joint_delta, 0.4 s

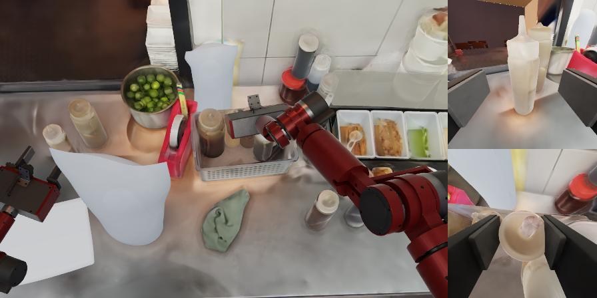R joints -9 108 103 17 -35 28 26, 642 -101 157, 61 11 -78, 17 -98 0, 42. L joints -79 -64 109 -101 -28 -1 8, 553 417 122, 92 -38 -12, -38 -92 0, 78. Camera 65 -11 1197, 42 -2 -91, -4 -100 0

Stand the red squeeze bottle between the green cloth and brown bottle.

R536496512528503509496458 L500500500500500500500499
